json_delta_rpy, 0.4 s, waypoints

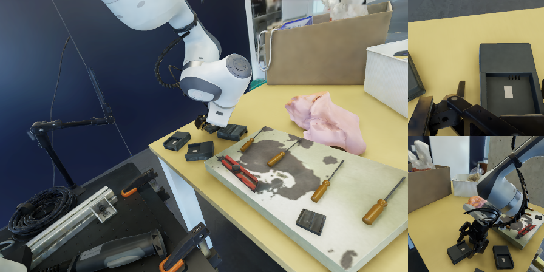R 648 254 22, 6 70 -71, 100 -9 0, 87. Camera 294 -361 377, 39 78 -49, 81 -55 -22

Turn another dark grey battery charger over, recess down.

{"arm": {"position": {"x": 5.5, "y": 0.7, "z": -3.1}, "rotation": {"roll": 0.1, "pitch": -0.3, "yaw": -0.4}}}
